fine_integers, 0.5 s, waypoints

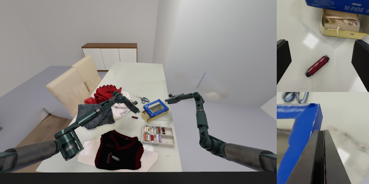R 748 -282 107, 47 52 -71, 60 -78 -18, 0. L 634 12 117, 24 -47 -85, -81 -58 9, 60. Base. Camera 104 0 780, 76 -1 -66, 0 -100 0
74848,-28158,10660,-24811,-7384,-9070,0,63360,1202,11687,24563,-12259,6275,6012,0,0,0

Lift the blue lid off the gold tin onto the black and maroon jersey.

74848,-28158,10660,-24814,-7377,-9063,0,63972,-5437,10202,23107,-13784,7695,5982,-15,5,-7
